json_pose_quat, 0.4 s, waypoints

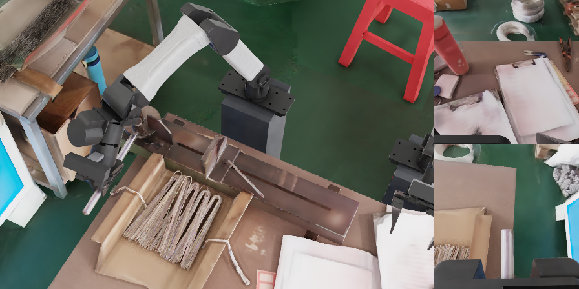R 481 -405 104, 62 0 -79, 10 -99 8, 14. L 338 245 230, 76 0 -65, 0 -100 0, 73. Camera 999 159 1416, -48 -25 -84, -46 89 0
{"right": {"position": [0.481, -0.405, 0.104], "rotation": [0.020, 0.943, 0.061, 0.327], "gripper": 0.014}, "left": {"position": [0.338, 0.245, 0.230], "rotation": [0.000, 0.908, 0.003, 0.420], "gripper": 0.073}}

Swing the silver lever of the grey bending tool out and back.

{"right": {"position": [0.451, -0.314, 0.103], "rotation": [-0.093, 0.907, 0.249, 0.326], "gripper": 0.000}, "left": {"position": [0.337, 0.245, 0.230], "rotation": [0.000, 0.908, 0.003, 0.419]}}
